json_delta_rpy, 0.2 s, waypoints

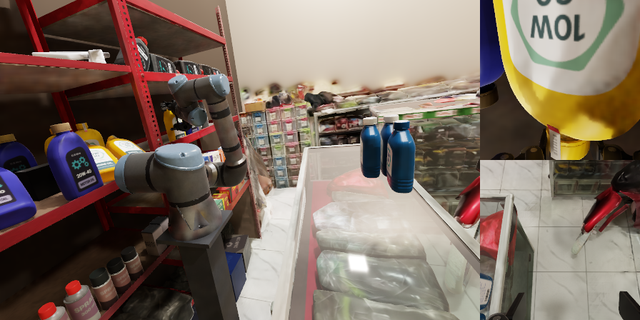R 381 -453 255, 47 -2 -88, 1 -100 2, 88. L 474 734 205, 55 79 26, -82 57 0, 42. Camera -464 40 178, 89 36 -27, 32 -93 -16

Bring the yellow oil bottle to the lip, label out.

{"left": {"position": {"x": -9.5, "y": -12.9, "z": 9.6}, "rotation": {"roll": -0.2, "pitch": -0.1, "yaw": 0.2}, "grip": 0.86}}
